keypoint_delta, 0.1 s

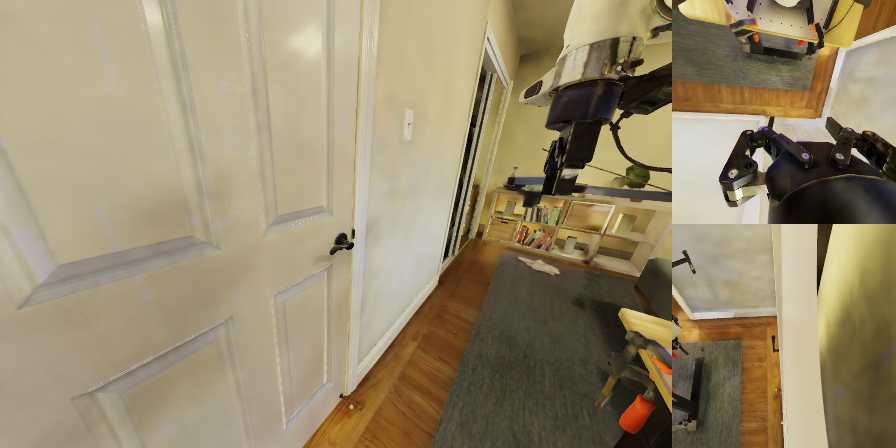R 386 66 363, -10 99 -12, -59 -15 -79, 88. Camera 421, 0 32 95, 100 -1 0

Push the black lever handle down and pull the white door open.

R451517498495481559510521545
